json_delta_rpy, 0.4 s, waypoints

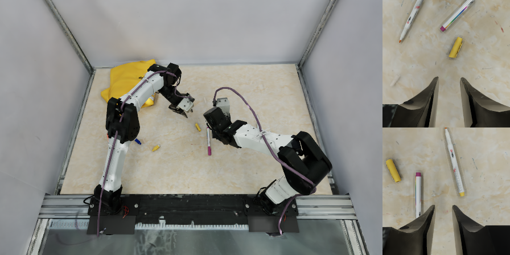R 301 -126 74, 69 1 -72, 5 -100 3, 24. L 384 10 84, -33 -63 -70, -75 62 -21, 28. Camera -186 -51 941, 50 5 -86, 1 -100 -5

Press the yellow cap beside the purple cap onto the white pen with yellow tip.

{"right": {"position": {"x": 79.2, "y": -9.9, "z": 1.6}, "rotation": {"roll": 1.7, "pitch": 4.0, "yaw": 13.7}}, "left": {"position": {"x": -23.6, "y": -29.9, "z": -12.2}, "rotation": {"roll": 0.1, "pitch": -0.1, "yaw": -4.2}}}
